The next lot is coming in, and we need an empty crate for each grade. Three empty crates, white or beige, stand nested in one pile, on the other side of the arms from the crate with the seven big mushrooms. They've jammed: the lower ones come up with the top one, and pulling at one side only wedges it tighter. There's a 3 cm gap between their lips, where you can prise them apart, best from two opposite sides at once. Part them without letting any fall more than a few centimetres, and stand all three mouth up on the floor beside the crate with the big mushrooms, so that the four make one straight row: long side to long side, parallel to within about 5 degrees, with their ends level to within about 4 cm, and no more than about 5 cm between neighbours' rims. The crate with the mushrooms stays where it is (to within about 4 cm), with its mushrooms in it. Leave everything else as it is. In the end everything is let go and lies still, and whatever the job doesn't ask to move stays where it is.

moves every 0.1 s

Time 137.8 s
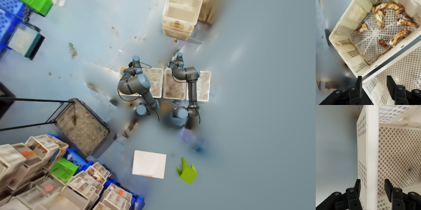C593 R552876385497592461493461408050 L404811345471591471565541564050

R502416532
R503417530
R502453515
R501485505
R500498501
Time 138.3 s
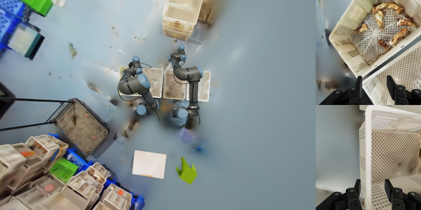C593 R553854394497592462493461408050 L404811345471591471565541564050

R500498501
R500498501
R500498501
hold
hold
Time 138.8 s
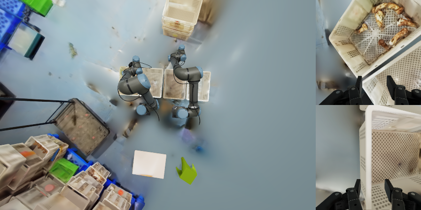C593 R553853394497592462493462408050 L404811345471591471565541564050

hold
hold
hold
hold
hold
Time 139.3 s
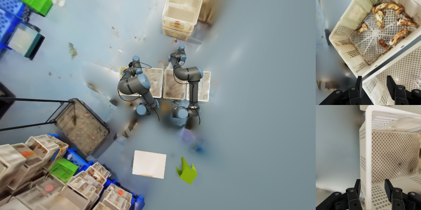C593 R553853394497592462493462408050 L404811345471591471565541564050

done
